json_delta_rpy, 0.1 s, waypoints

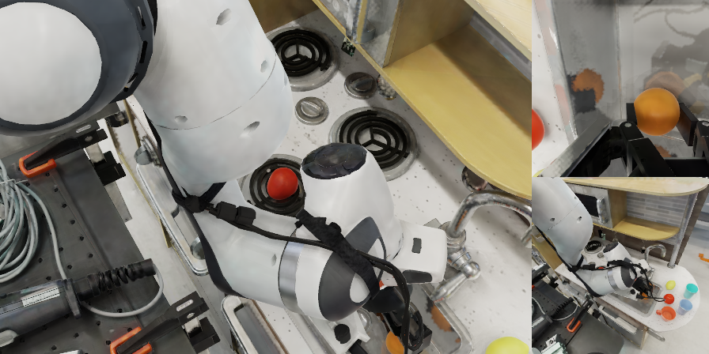R 609 -215 -41, 15 -40 -90, -1 91 -41, 41. Camera 320 -357 825, 25 45 -86, 88 -48 0

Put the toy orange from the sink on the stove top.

{"arm": {"position": {"x": -0.2, "y": 0.0, "z": 20.0}, "rotation": {"roll": 0.2, "pitch": 0.1, "yaw": -0.2}, "grip": 0.01}}
